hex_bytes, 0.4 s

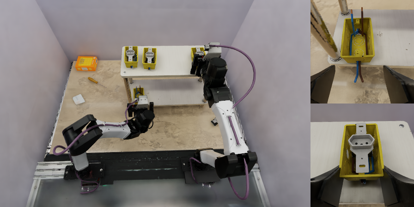R 229 603 576, -4 18 98, 100 0 4, 60. L -63 869 486, -11 23 97, 99 2 11, 86. Camera 983, 2 87 50, 100 -3 0

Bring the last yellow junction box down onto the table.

8047FD801800802806B3C800800800800800800001
